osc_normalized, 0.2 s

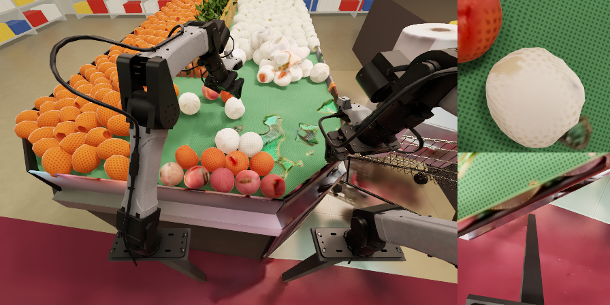R 169 -242 135, 19 4 -98, 19 -98 -1, 94. L 491 58 114, 30 -28 -91, -56 -82 6, 91. Camera -121 36 511, 63 4 -78, 1 -100 -4

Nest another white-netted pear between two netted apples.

[0.000, 0.000, 0.000, 0.000, 0.000, 0.000, -1.00, 0.018, -0.033, -0.089, -0.002, -0.004, 0.000, -0.90]
